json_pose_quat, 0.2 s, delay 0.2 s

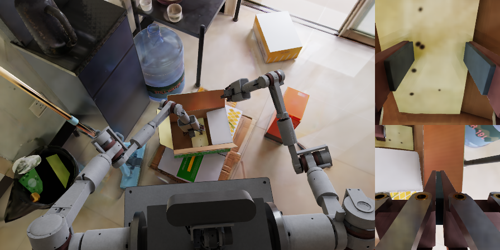R 633 -159 329, 34 33 -88, 93 5 37, 0. L 551 -28 90, 1 -27 -96, -7 96 -27, 50. Camera -31 40 1503, 41 -2 -91, -7 -100 -1
{"right": {"position": [0.633, -0.159, 0.329], "rotation": [0.019, 0.644, 0.726, 0.241], "gripper": 0.000}, "left": {"position": [0.551, -0.028, 0.090], "rotation": [0.000, -0.035, 0.990, -0.135], "gripper": 0.050}}

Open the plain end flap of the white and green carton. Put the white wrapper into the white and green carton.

{"right": {"rotation": [0.018, 0.644, 0.726, 0.241]}, "left": {"position": [0.551, -0.027, 0.089], "rotation": [-0.004, -0.036, 0.990, -0.134], "gripper": 0.066}}
